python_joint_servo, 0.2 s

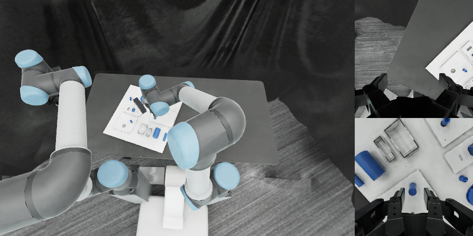R joints -151 -76 115 -128 -90 -98, 376 113 83, -1 0 -100, 80 60 -1, 33. L joints -161 -104 112 -98 -90 -6, 321 501 274, 0 0 -100, 42 -91 0, 85. Camera -164 -27 1056, 46 0 -89, 2 -100 1
right.servo_j([-2.637, -1.329, 2.008, -2.241, -1.563, -1.702])
right.gripper.move(0.033)
left.servo_j([-2.813, -1.817, 1.963, -1.715, -1.571, -0.109])
left.gripper.move(0.085)

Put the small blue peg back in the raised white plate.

right.servo_j([-2.535, -1.282, 1.906, -2.194, -1.567, -1.710])
right.gripper.move(0.034)
